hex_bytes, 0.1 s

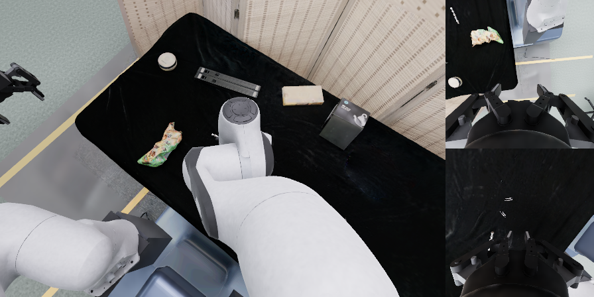R 36 727 231, 1 100 0, -18 0 -98, 30. L -485 507 298, 0 100 -1, -70 0 -71, 85. Camera 821, 0 93 36, 100 0 0

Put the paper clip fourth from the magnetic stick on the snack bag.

8BF82E8137FF7FD790A55800800800800800800000
